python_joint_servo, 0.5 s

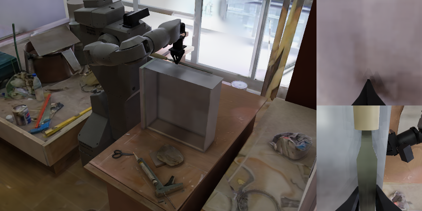R joints -112 -24 91 116 -21 -1 88, 363 88 492, 1 0 -100, -2 100 -1, 19. L joints -23 30 0 -126 25 10 45, 402 115 258, 48 -88 -4, -88 -48 0, 0. Camera 1199 -1331 1299, -47 68 -56, 82 57 0
right.servo_j([-1.958, -0.422, 1.590, 2.033, -0.362, -0.013, 1.542])
right.gripper.move(0.019)
left.servo_j([-0.406, 0.516, -0.008, -2.195, 0.434, 0.171, 0.784])
left.gripper.move(0.000)

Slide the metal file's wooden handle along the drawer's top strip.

right.servo_j([-1.997, -0.421, 1.637, 2.031, -0.385, 0.004, 1.503])
right.gripper.move(0.000)
left.servo_j([-0.403, 0.505, -0.024, -2.202, 0.419, 0.176, 0.766])
